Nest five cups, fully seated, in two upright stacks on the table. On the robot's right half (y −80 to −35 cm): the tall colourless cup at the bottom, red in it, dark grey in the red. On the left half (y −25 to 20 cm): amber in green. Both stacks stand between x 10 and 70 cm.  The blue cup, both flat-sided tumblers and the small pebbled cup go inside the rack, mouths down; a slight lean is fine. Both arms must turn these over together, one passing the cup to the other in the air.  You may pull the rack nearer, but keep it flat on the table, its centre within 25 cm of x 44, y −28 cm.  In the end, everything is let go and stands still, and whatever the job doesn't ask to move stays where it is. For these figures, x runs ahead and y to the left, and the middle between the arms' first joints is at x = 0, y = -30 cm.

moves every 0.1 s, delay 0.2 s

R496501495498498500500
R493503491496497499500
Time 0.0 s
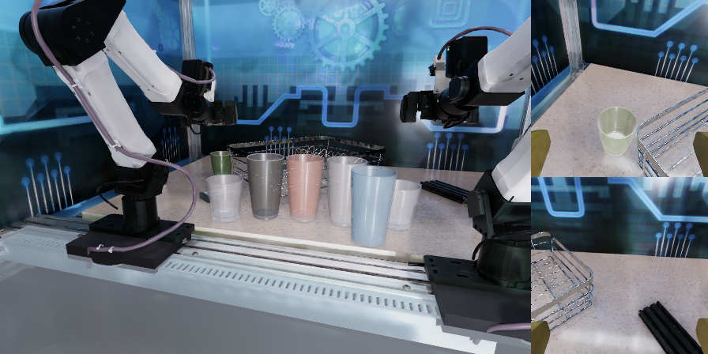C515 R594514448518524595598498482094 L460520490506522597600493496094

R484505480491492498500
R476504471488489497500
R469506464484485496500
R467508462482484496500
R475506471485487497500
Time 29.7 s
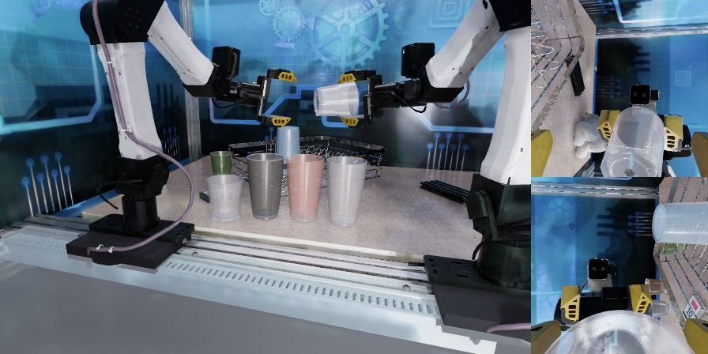C515 R543506466426509567510599498079 L517507474597513521514401498091

R495495505502503509490 L503487493500499488500
R496496503502503507490 L503487495501499489500
R498498501502502505490 L502487498502499492500
R501501500502502503490 L502487502503499494500
R501503499502501502490 L501490503503499496500
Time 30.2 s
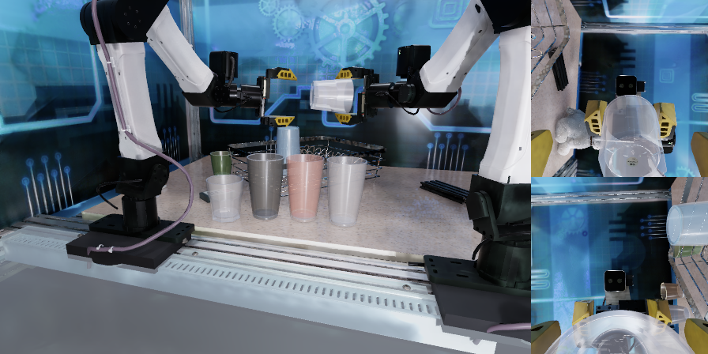C515 R541504468427502569501600498079 L518506471598505520504400502091

R501504499 L501492502503499496500
R501505499 L501493502504499497500
R501504499 L501495502503499497500
L501499502
L501502502
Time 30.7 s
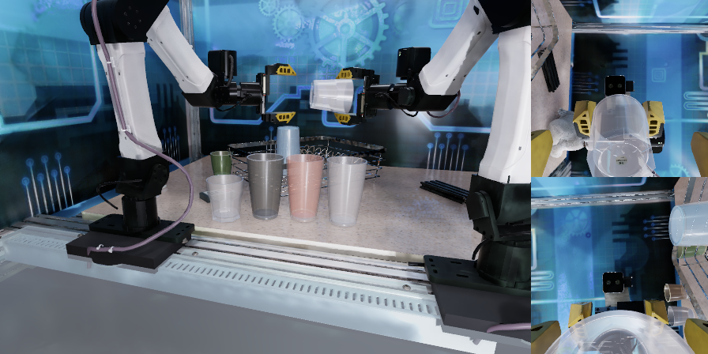C515 R542505468428501569500600498079 L518503471598501520501400501091

R500498500 L501505502
L501506502
L501507502
L501507502
L501506501
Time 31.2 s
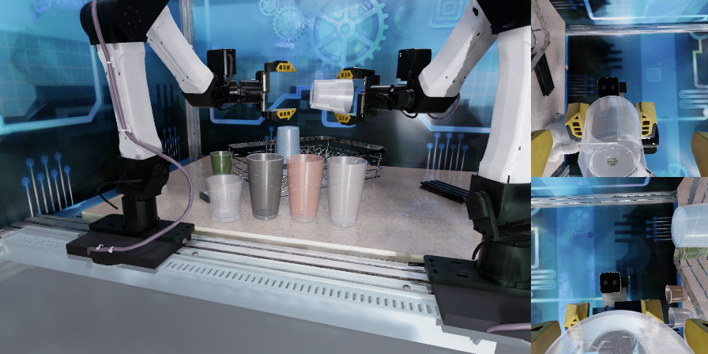C515 R542504468428499569499600500079 L518502471598498521499400498091

L501504500
hold
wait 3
L503501497500497501500
L506501494500494502500
L511501489501490502500
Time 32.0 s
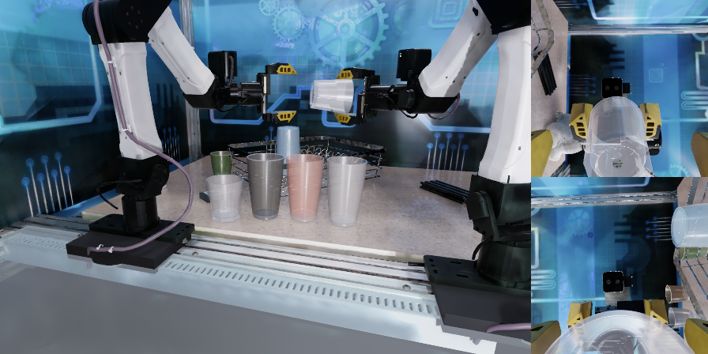C515 R542504468428500569499600500079 L518503471598500521500400499091

L512497487502486503500
L512492488504482503500
L511489491505479503500
L509492496504479503500
L506496500503480504500
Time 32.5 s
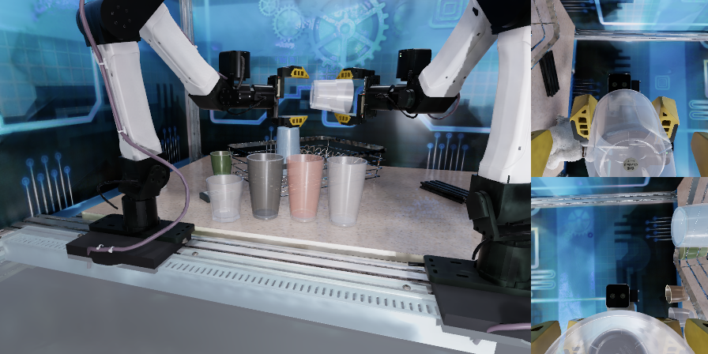C515 R542504468428500569499600500079 L527505463595503532502400501091

L501497504503483503500
L499494505504487502500
L500491504504491501500
L502490502504495501500
L504490500504497501500
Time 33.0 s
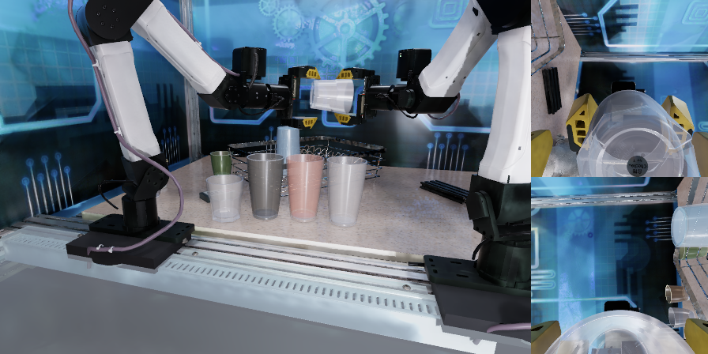C515 R542504468428500569499600500079 L530506462589506545505400502091

L506490500504498500500
L508489499504499500500
L508489500504499500500
L506488501504499500500
L505487502504500499500
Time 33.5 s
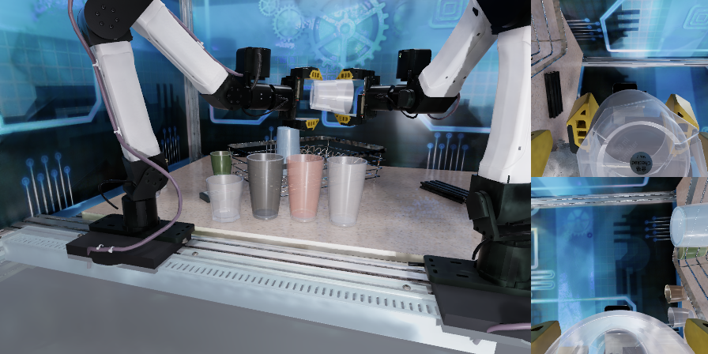C515 R542505468428500569500600499079 L532507460587507548506400502091

L504487503504500499500
L504487503504500499500
L503487503504500499500
L503487502504500499500
L502488502503500499500
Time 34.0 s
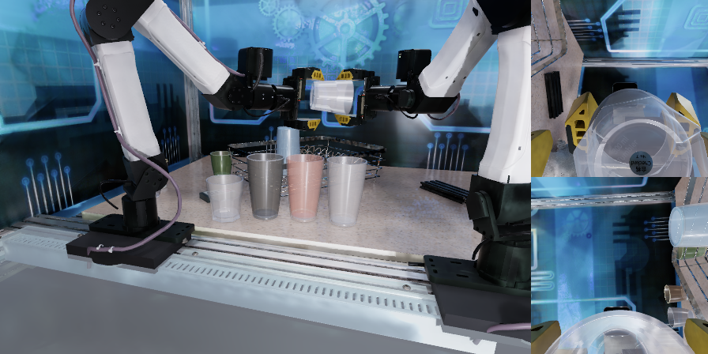C515 R542505468428500570500600499079 L533507460587507549507400502091

L501492501
L500497500501500500460
L500500500500500501460
L500499500500500500460
L500498500501500500460
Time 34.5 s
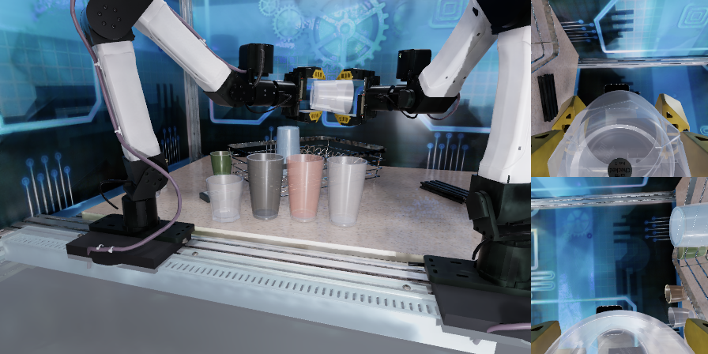C515 R542505468428500570499600499079 L533504461587505549506400499072

L499498500501500500460
L500498500501500500460
L500498500
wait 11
R500500500500500499516
R500500500500500499516
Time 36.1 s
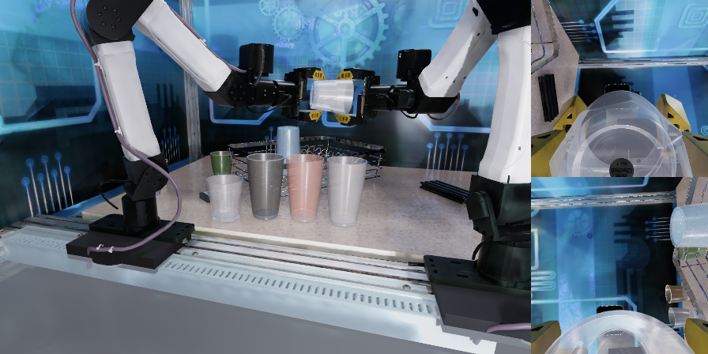C515 R542505468428500570499600499079 L533504461587505549506400499071

R500500500500500499514
L499498500
L499497500498500497490
L499497499498500497490
L499497500498500497490
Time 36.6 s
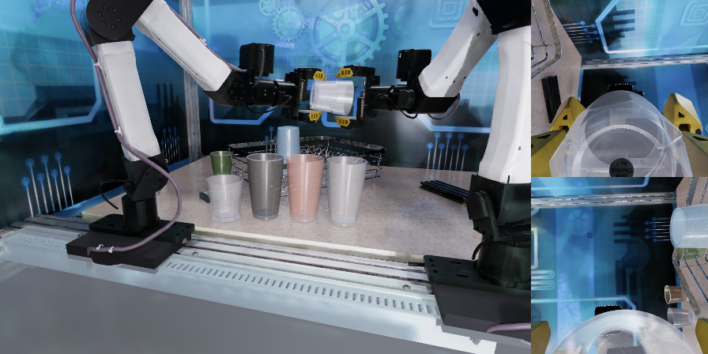C515 R542505468428500570500600500093 L533505461587506549508400497071

L499498500498500497490
R506498498 L497498500498500498490
R511497497 L494498501
R520497494 L491498502
R527497491 L488498501
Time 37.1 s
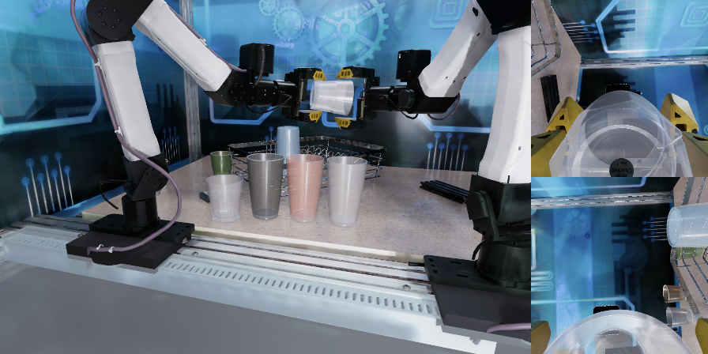C515 R542505468428501569500600499093 L533505461587506549508400498071

R537498486 L481499504
R541500480501499498500 L475503505500502502490
R532503480 L478507502500503503490
R523507476501494492500 L474513504501506510490
R515512471501491487500 L470519505502509517490
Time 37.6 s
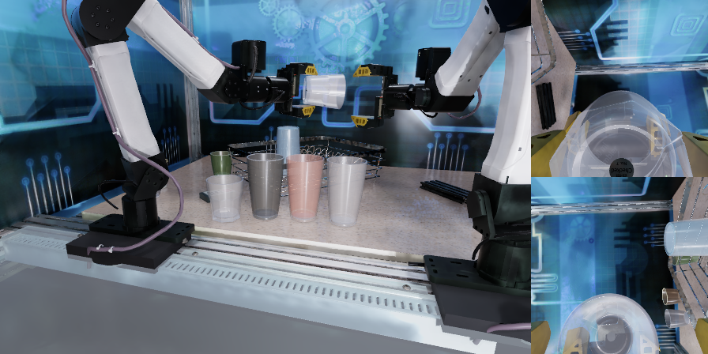C515 R554504466430500571501600500093 L528501464586502552505400497071

R508516468501489483500 L467524508504510524490
R504517468502489480500 L472524506505512528490
R497519470502488479500 L481522502506515529490
R495517472502488479500 L484519500506516529490
R496514474503488478500 L484520500506516529490
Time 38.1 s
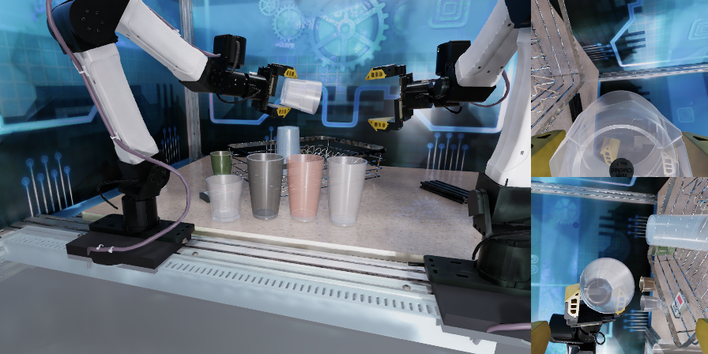C515 R558508457424513563520598504093 L515504473585518549525404492071

R495514473503488478500 L483523500506516530490
R494514472503488478500 L483526501505515530490
R493515471503488479500 L483532502503515531490
R493516471503489478500 L482535502501514531490
R492515472503489478500 L481534502501514531490
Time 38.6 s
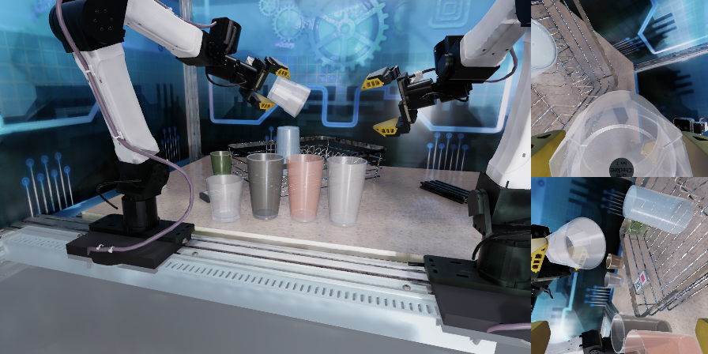C515 R556511451422529555542590512093 L508503477582536544549416477071

R493514472503490477500 L479532502501514530490
R494513473503490477500 L478530503502513530490
R495513473503490477500 L477531506502512530490
R497513474503490477500 L476531507502511531490
R497514475503491478500 L476531509502511531490
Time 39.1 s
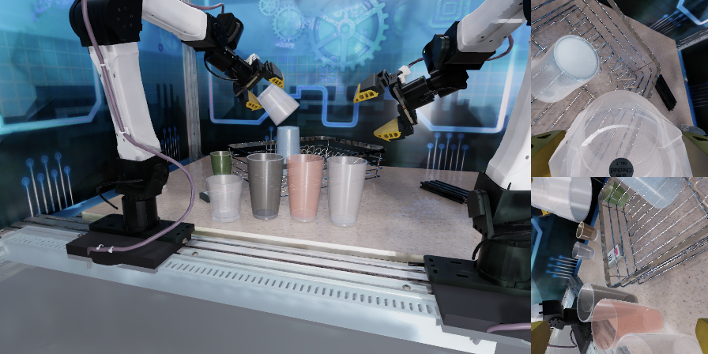C515 R552516442425547546562575524093 L503507482572557540569438464071

R498513475503491478500 L476530510502511531490
R498512475503491478500 L477530513502510531490
R499511476504492477500 L478530515502510531490
R499511477504492477500 L480532518502509531490
R500510478504492477500 L483533520502509531490
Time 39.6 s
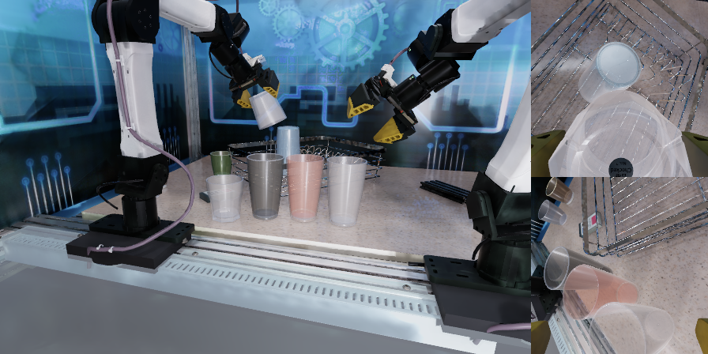C515 R549521434434565538575555537093 L497510489555573540580466451071

R502512478503493477500 L488541518501509528490
R503512479503493477500 L490547517501508526490
R503511479504493477500 L493555507498506519490
R504511480504494479500 L496555501497505513490
R507508485502497484500 L497546498497504508490
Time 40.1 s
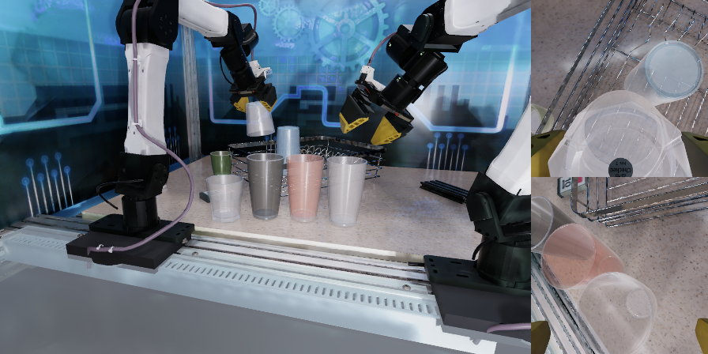C515 R545525425448579534580531551093 L494519499535583544583494444071

R509509487501499485500 L498544498497503505490
R509510488501499486500 L500540498497503504490
R506509487501498487500 L500539498497503504490
R506508489501499489500 L499537497496502504490
R508507490500500491500 L499535496496502504490
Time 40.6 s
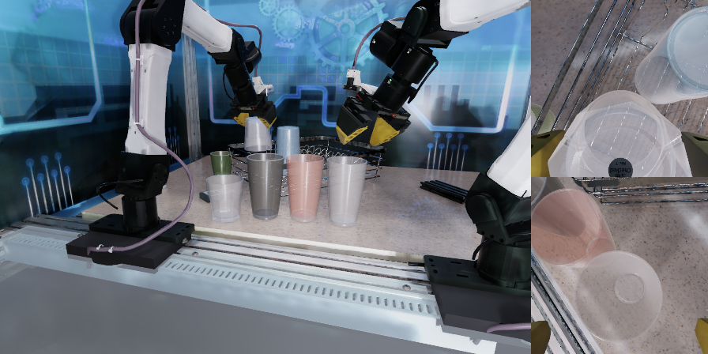C515 R544528421460586533580514559093 L493529500532584544582499442071

R508508491499501492500 L499533495496502504490
R508508490499500492500 L499533494496502504490
R506508490499500492500 L499533494495502504490
R506508489499500492500 L499533494495502504490
R507508490500500492500 L498533493495502504490
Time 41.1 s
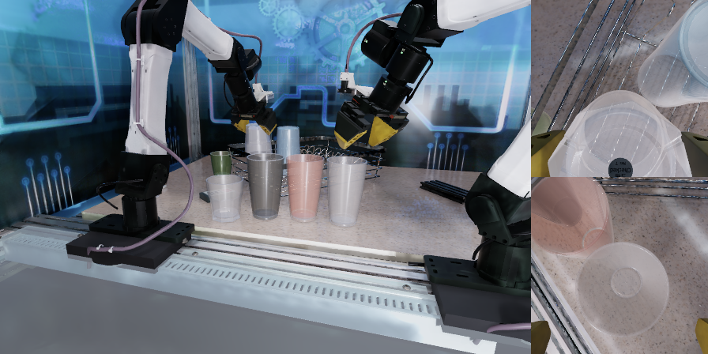C515 R543529418467588534578505562093 L493534501532583545582500442071

R508507492499501494500 L498530492495502504490
R509506493499502495500 L498527492494502504490
R509506494498503496500 L498524493495502504490
R508506494498502497500 L498524492495502504490
R508506494498502498500 L498523492494502504490
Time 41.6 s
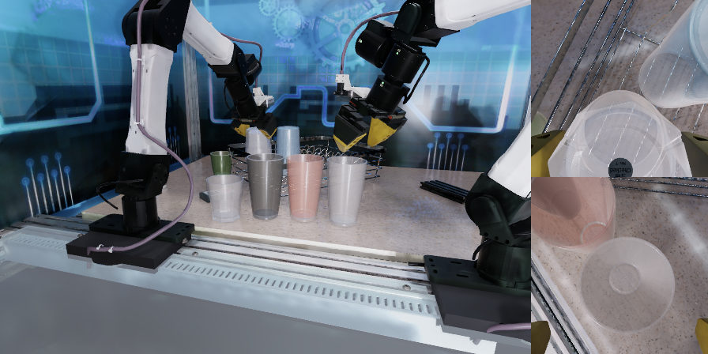C515 R543529417470589534577501564093 L493537501532583545582500442071

R507505494498502498500 L497524491494502504490
R505505496498502498500 L497522492494502504490
R504504498 L497515492496502503490
R502504499 L499506496498501502490
R501503499 L500501497
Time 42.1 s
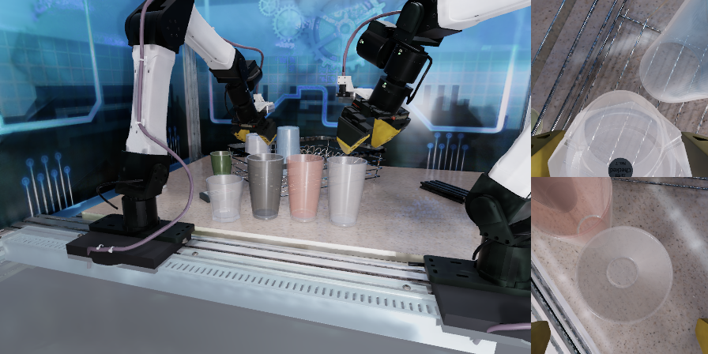C515 R544530416473590534577500563093 L493542500530586541581500441071

hold
hold
L498500499
L498499499
L498499499
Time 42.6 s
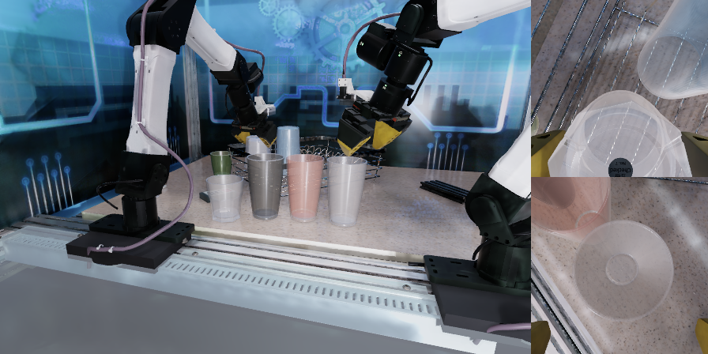C515 R545531416473591533578500563093 L493543500530586541580500441071

hold
hold
hold
L500498501
L500498501
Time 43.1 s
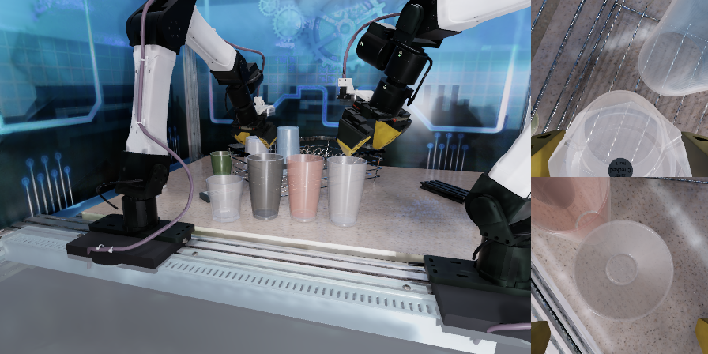C515 R545531416473591533578500563093 L493543499529587540581500441071

L500498501
L500498501
L500498501
L500498501
L500498501
L501501502
L502504503
R499505502 L503507503
R498511504 L503511503
R495519508 L503514503
R491523513 L503516503
R486522519503500502500 L503518502
R484519523504500502500 L503518502
R482514525505500503500 L503514502
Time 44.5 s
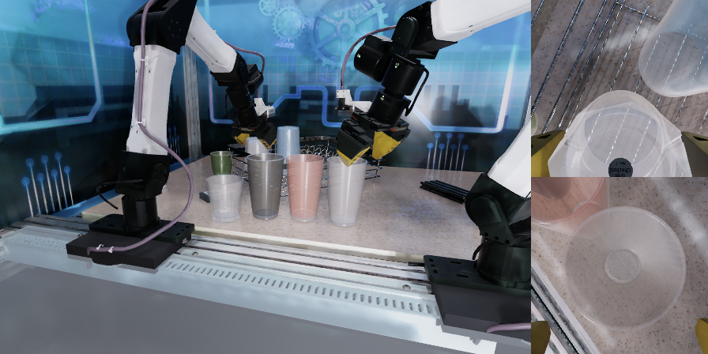C515 R545537416475592530578501563093 L493544499529587541581501441071

R481510525505500502500 L503511503
R483507521504500502500 L503509503
R485504518504500502500 L503509502
R488499515504500502500 L503509502
R490496512504500502500 L503509502
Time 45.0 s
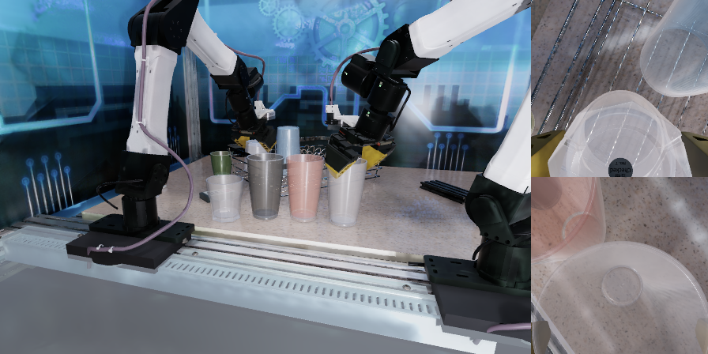C515 R541544421475592530578501562093 L493546499529587541581501441071

R492495510504499502500 L502509501500500499516
R492494510504499502500 L501506500500500499516
R493494509504499502500 L501502500500500499515
R493494509504499502500
R493495508504499502500 L500502497
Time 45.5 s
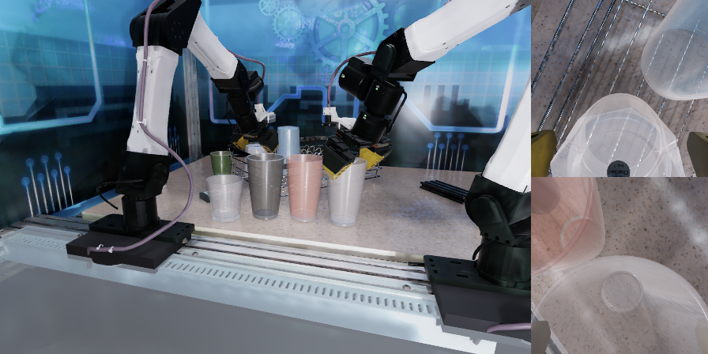C515 R540545423475592531578501562093 L493548501530586542581501441086

R495495506503499501500 L500502497
R496496505 L500502497
R498496503 L500502497
R499498502 L499496497
L498491496
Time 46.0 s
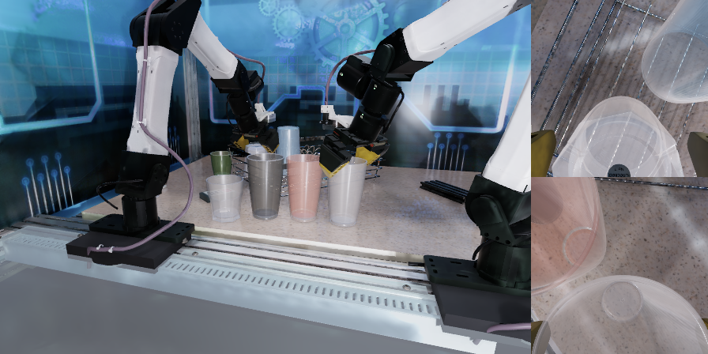C515 R538544424473590533578500563093 L493548501530586542581501441086

R501500499500500500460 L497483495
R501500499500500500460 L496475494
R501500499500500500460 L495459494
R501500499500500500460 L494444494
R501500499500500500460 L494448495
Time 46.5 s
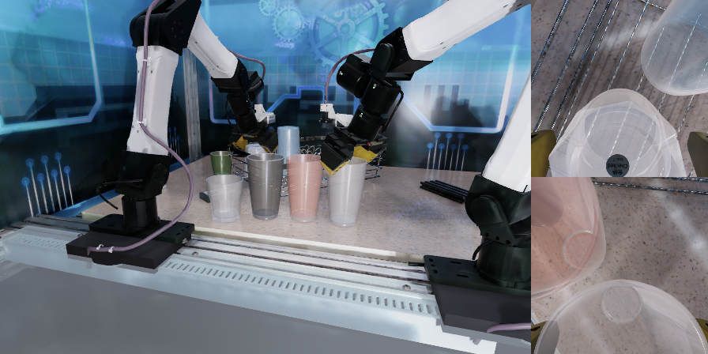C515 R538543425473590534578500563081 L492547499528588539581500441086

R501494499 L481453491502495499500
R501489499 L468463486499491500500
R500485499 L462468484497489500500
R504477499499501500490 L453476485497486500506
R508472497499502499490 L449485484497484500506
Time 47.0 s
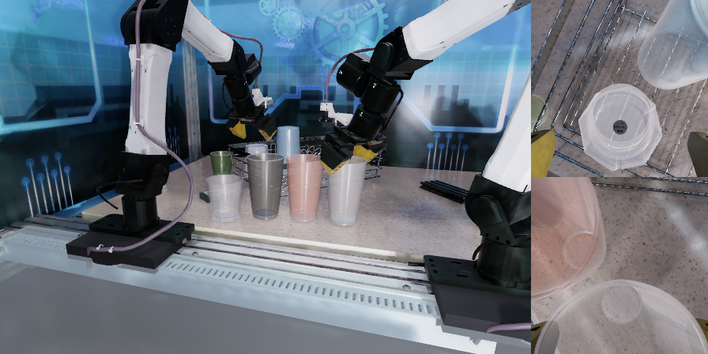C515 R538542425473590534578500562081 L490536497528587540582500443086

R512470495498503499490 L448493482496483501500
R521477494498507499490 L448498482495483501500
R530484493498510499490 L449498484496482501500
R537489493498512499490 L449499484496482501500
R538493494498513499490 L449499484497482502500
